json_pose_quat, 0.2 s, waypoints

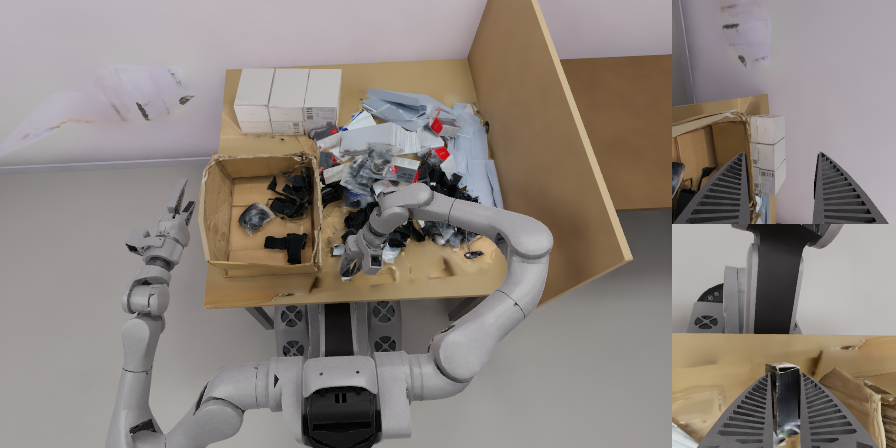R 345 -38 113, -18 35 -92, 1 94 35, 31. L 514 402 354, 95 -7 -29, 29 -5 96, 79. Camera -46 -7 1330, 42 0 -91, -5 -100 -2
{"right": {"position": [0.345, -0.038, 0.113], "rotation": [0.091, 0.011, -0.979, -0.179], "gripper": 0.031}, "left": {"position": [0.514, 0.402, 0.354], "rotation": [0.431, 0.598, 0.536, 0.411], "gripper": 0.079}}

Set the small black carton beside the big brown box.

{"right": {"position": [0.331, -0.041, 0.102], "rotation": [0.097, 0.024, -0.979, -0.178], "gripper": 0.028}, "left": {"rotation": [0.426, 0.599, 0.541, 0.410], "gripper": 0.080}}
